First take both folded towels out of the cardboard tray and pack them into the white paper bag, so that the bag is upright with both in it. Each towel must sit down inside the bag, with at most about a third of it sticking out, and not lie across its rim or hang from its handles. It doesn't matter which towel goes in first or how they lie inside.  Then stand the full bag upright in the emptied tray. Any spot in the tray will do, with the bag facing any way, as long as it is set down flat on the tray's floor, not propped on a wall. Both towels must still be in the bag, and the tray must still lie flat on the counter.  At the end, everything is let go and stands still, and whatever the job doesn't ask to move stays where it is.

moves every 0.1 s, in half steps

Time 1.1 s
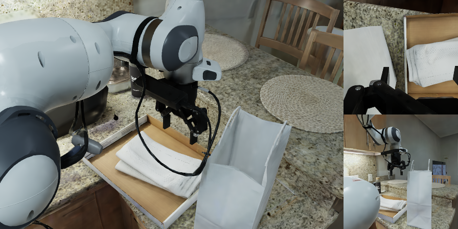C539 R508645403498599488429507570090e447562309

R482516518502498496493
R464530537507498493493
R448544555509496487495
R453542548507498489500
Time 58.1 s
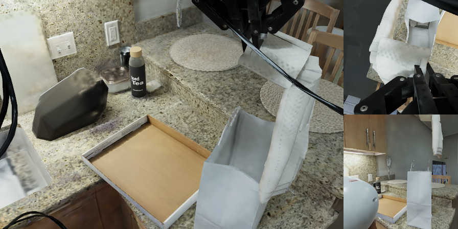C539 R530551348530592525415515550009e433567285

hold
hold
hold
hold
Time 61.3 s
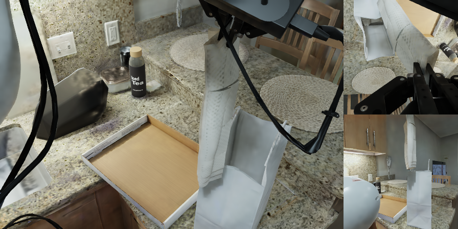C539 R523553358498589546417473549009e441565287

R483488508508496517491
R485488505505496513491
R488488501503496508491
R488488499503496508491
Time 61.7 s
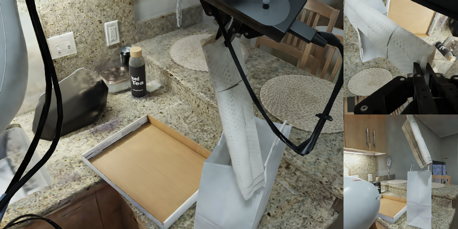C539 R522553360495588548419468549009e442565287

R488488499501496506491
R488488499501496506491
R494490499
R498492500
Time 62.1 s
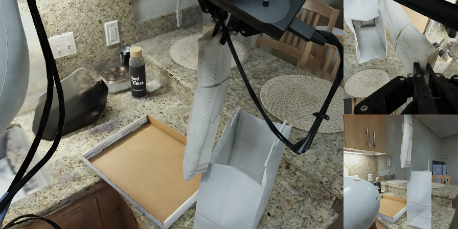C539 R520552359492587549419466547009e443565287

R500496500
hold
hold
hold
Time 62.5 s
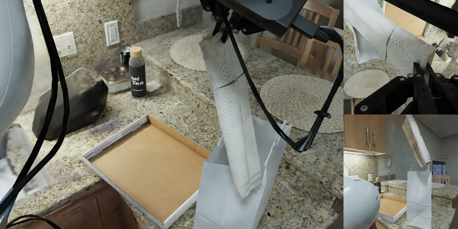C539 R521552360491587548419466547009e444564288

hold
hold
hold
hold
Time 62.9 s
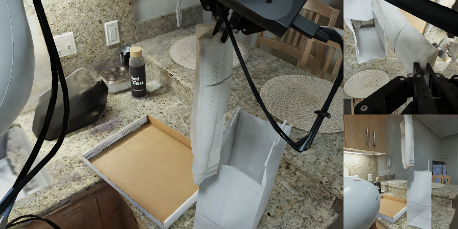C539 R521552360491587548419466547009e444564288

hold
hold
hold
hold
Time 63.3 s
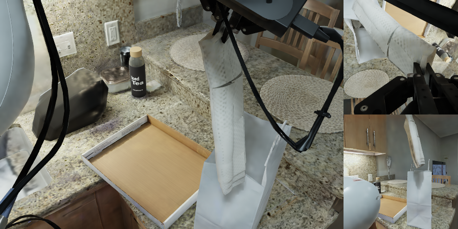C539 R521552360491587548419466547009e444564288

hold
hold
hold
hold
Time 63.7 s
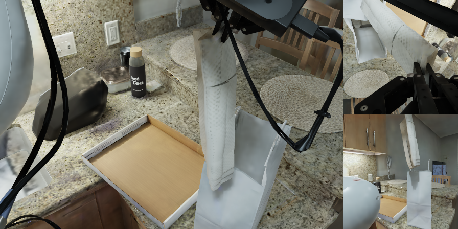C539 R521552359492587548419466547009e443564288

hold
hold
hold
hold
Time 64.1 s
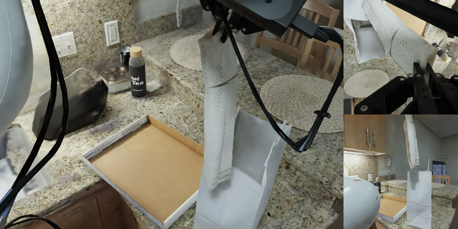C539 R521552359492587548419466547009e443564288

hold
hold
hold
hold
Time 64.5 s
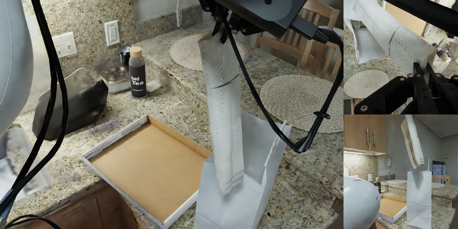C539 R520552359491587548419466547009e443564288

hold
hold
hold
hold
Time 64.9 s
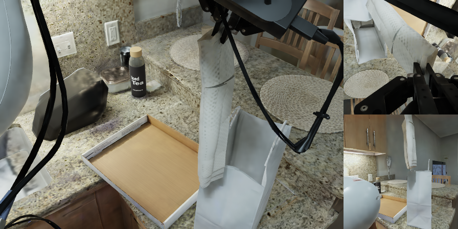C539 R520552359491587548419466547009e443564288

hold
hold
hold
hold
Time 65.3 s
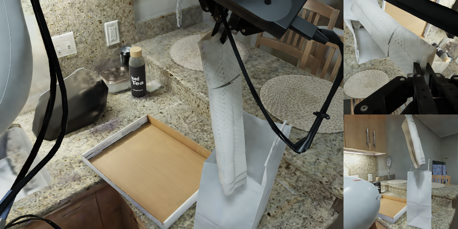C539 R520552359491587548419466547009e443564288

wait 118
R511498509
R520498518
R530496525
R535494530
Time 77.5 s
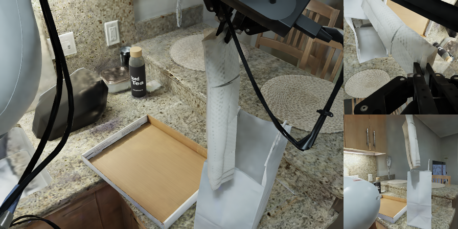C539 R523553361492587548419466548009e445564289

R539490532502500500491
R539488534
R539486534
R537484534
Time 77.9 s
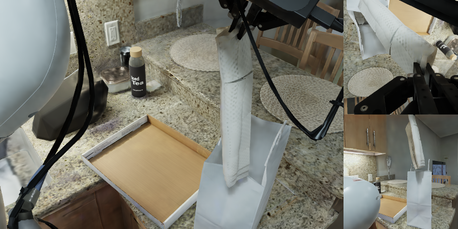C539 R528553365493588547419467549009e448563293

R538484540506498503491
R540482548506498503491
R544484564506496503491
R547484581504496502491
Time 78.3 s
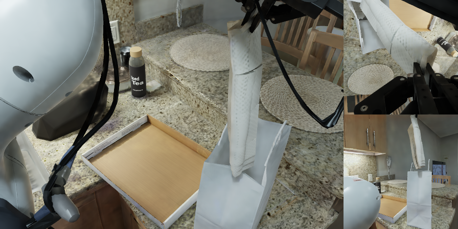C539 R533553370493588547420467550009e453562298

R539486572
R543486578
R544484583
R538482570
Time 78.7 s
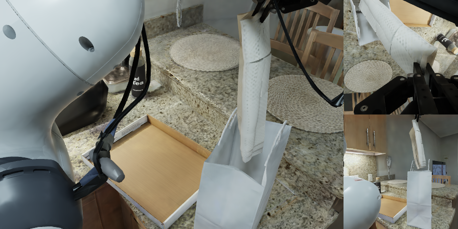C539 R540553382492588547419466548009e462562306

R534502564
R529522559
R516548546
R505568533
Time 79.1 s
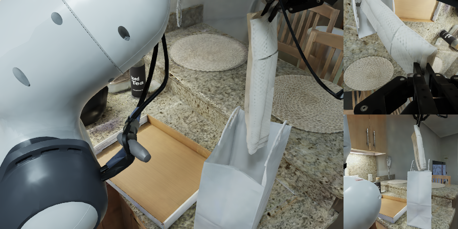C539 R546556389492588547419467549009e466563311

R494572518
R485582509498496504491
R481586506493492505491
R479574506493492505491
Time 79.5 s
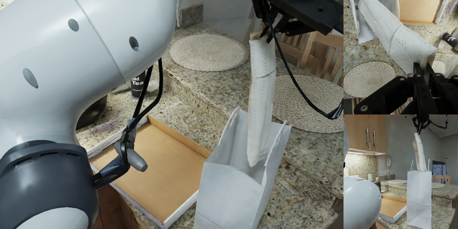C539 R548570392489589545420465549009e463562309

R485578515487490509491
R488582519481488510491
R492568519483490508491
R494574520481490510491
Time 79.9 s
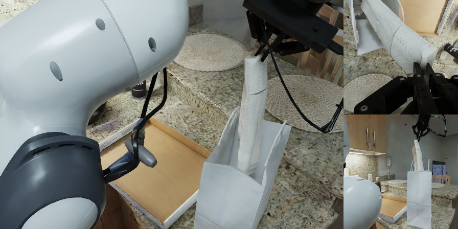C539 R548581395484591538420465549009e465563312

R494578516481490510491
R489582507485492507491
R488582503490492503491
R484580498494494501491
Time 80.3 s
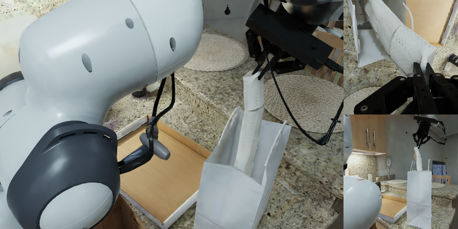C539 R549594397479593531420466549009e467563315

R484578498
R480578494
R477578492500498496491
R469580483505500492491
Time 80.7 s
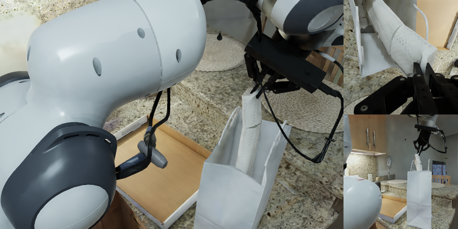C539 R550605397479593529420466549009e466563314

R464582476509502489491
R457584466513502485491
R452586455516502483491
R452566459513502487491
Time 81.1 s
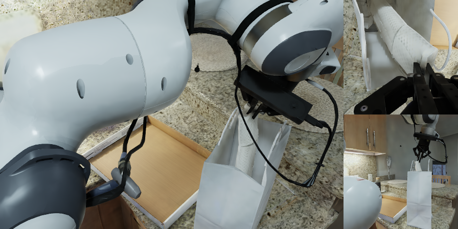C539 R549619394486593534419469550009e458562305

R452564457513502487491
R456566456515504485491
R460572454518504484491
R460570454515504485491
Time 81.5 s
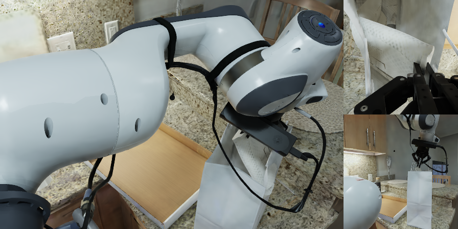C539 R546629389493591541418471550009e451562296

R460560460515502487491
R464538472511500491491
R470528479511500493491
R475524484511500493491
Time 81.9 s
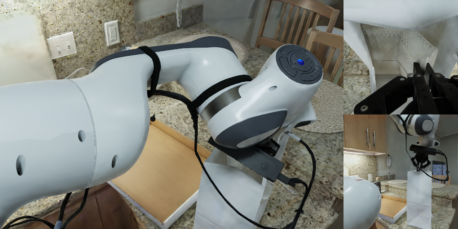C539 R543636385498590544417473550009e445564290

R479522486511502495491
R479520488511502495491
R479516490510500497491
R481514490510500497491
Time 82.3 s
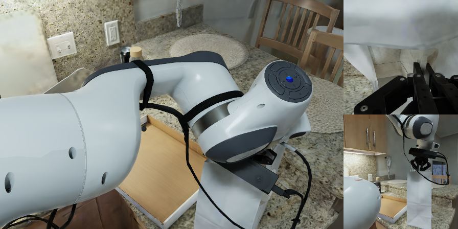C539 R542639383501589546417475550009e443565287

R481512492510500499491
R483512492510500499491
R482508494510500499491
R484504498510500501526
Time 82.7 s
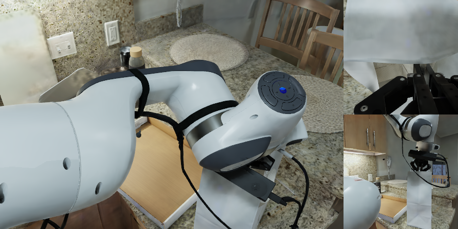C539 R542642381503589546417476550010e441565286

R486498501510500501526
R488496503508500501525
R488494503508500501515
R488496503508500503505
